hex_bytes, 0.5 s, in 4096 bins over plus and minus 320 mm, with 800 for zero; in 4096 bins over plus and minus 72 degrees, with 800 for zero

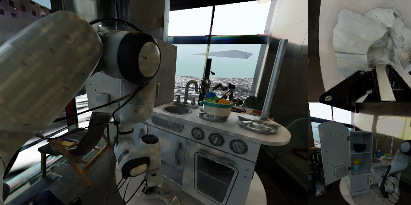R 12 596 515, 6 98 18, 56 -18 81, 11. Camera 660, 1 24 97, 100 -3 0

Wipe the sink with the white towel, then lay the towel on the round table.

8018017FE800800800FFF
